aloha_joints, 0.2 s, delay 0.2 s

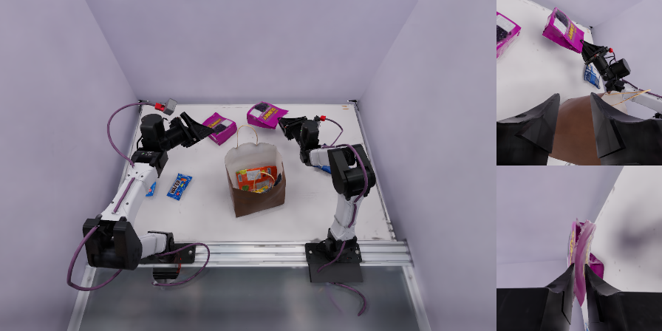R joints 12 115 58 45 -3 81, 527 -139 140, 94 27 -22, -16 -20 -97, 14. L joints -5 71 55 -2 35 -43, 359 155 282, 72 -64 -26, -24 -58 78, 45. Camera -163 14 969, 49 -1 -87, -1 -100 1
[-0.090, 1.245, 0.959, -0.033, 0.607, -0.745, 0.51, 0.217, 2.005, 1.013, 0.779, -0.058, 1.406, 0.16]

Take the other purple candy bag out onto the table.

[-0.079, 1.189, 1.187, -0.457, 0.750, -0.390, 0.50, 0.248, 2.233, 1.006, 1.064, -0.005, 1.570, 0.00]
